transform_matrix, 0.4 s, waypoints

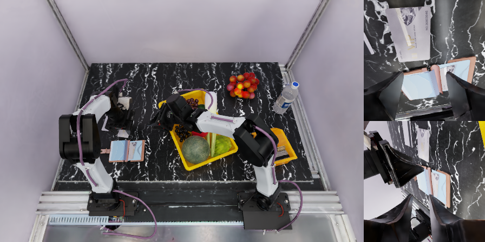R 303 152 120, 35 74 -58, -10 -59 -80, 23. L 307 299 46, 11 -12 -99, -18 -98 10, 64. Camera -172 14 963, 50 1 -86, 0 -100 -1
right matrix: 0.933 -0.099 0.346 0.303 -0.335 -0.588 0.736 0.152 0.131 -0.803 -0.582 0.120; gripper: 0.023
left matrix: 0.979 -0.176 0.106 0.307 -0.163 -0.979 -0.118 0.299 0.125 0.098 -0.987 0.046; gripper: 0.064

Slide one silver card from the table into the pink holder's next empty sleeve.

right matrix: 0.934 -0.067 0.350 0.302 -0.328 -0.543 0.773 0.144 0.138 -0.837 -0.529 0.139; gripper: 0.024
left matrix: 0.973 -0.157 0.167 0.320 -0.155 -0.988 -0.027 0.312 0.169 0.001 -0.986 0.031; gripper: 0.065
